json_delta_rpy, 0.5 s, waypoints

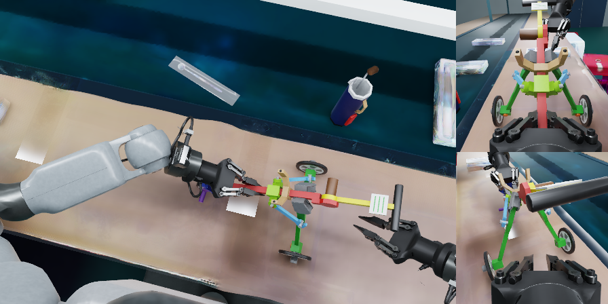R 309 -291 174, 29 74 -61, 93 -37 0, 23. L 331 -61 149, 0 -91 -42, -100 0 0, 14. Camera 136 -28 1060, 28 7 -96, 24 -97 0

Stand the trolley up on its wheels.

{"right": {"position": {"x": -0.1, "y": 0.1, "z": -0.1}, "rotation": {"roll": 0.1, "pitch": 0.0, "yaw": 0.0}, "grip": 0.27}, "left": {"position": {"x": -0.5, "y": -1.1, "z": -7.6}, "rotation": {"roll": -0.8, "pitch": -0.1, "yaw": -0.2}, "grip": 0.00}}
